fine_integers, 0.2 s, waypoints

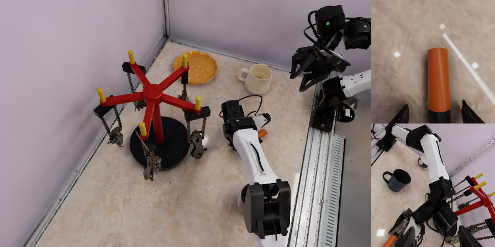R 163 -206 300, 25 93 -26, 73 0 68, 48. L 231 -142 20, -31 -50 -81, -86 50 1, 59. Camera 242 413 885, 23 -50 -83, -91 -41 0
16281,-20558,30014,-11356,-19654,-16756,4824,23123,-14193,2027,12789,-22187,4012,5882

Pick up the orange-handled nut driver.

16281,-20558,29984,-11362,-19652,-16747,4762,23006,-14247,1312,12962,-22144,3880,5766
